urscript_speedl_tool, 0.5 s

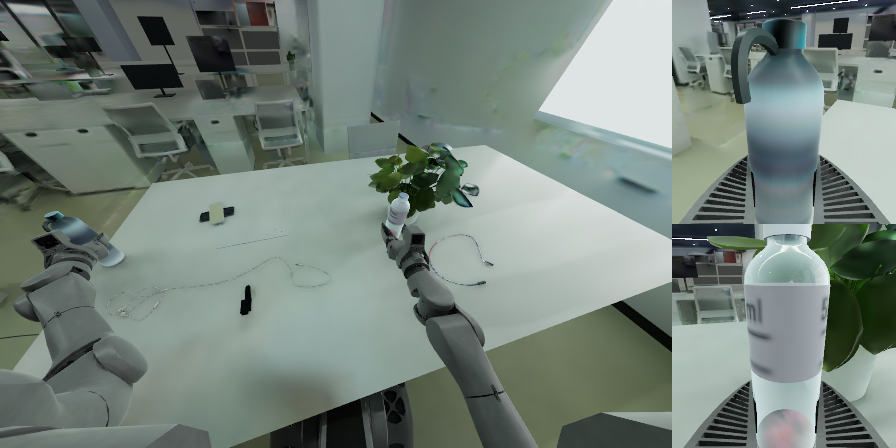R 214 512 491, -1 26 97, 100 1 1, 65. L -871 517 421, -69 32 65, 69 1 72, 65. Base. Camera 629, 0 71 70, 100 0 0

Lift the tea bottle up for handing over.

speedl(in_tool([0.011, -0.034, -0.014, 0.06, 0.00, -0.02]), a=5) # right
rq_move(204) # right
speedl(in_tool([-0.005, 0.000, 0.000, 0.00, -0.01, 0.00]), a=5) # left
rq_move(204) # left
set_base([0.000, 0.000, 0.000])
